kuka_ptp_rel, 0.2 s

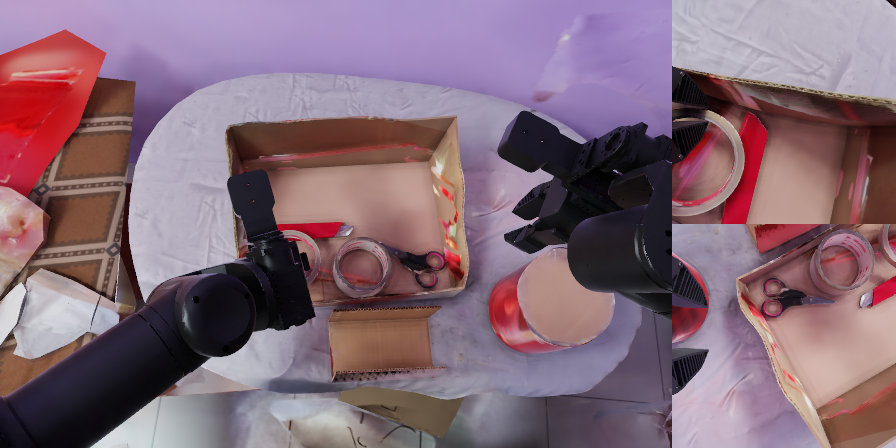R joints -35 -29 60 -111 59 89 101, 399 -131 166, 8 15 -99, 89 -46 0, 34. L joints -25 49 -60 -105 106 16 67, 381 212 44, 33 9 -94, 26 -96 0, 11. Camera 156 193 850, 34 -10 -94, -4 -99 10

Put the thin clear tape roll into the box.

R: PTP_REL {A1 -0.21, A2 -0.42, A3 0.11, A4 -0.39, A5 0.06, A6 0.16, A7 0.41}
R: GRIP(34.7)
L: PTP_REL {A1 0.18, A2 -0.25, A3 -0.18, A4 0.24, A5 -0.32, A6 -0.19, A7 -0.16}
L: GRIP(0.0)
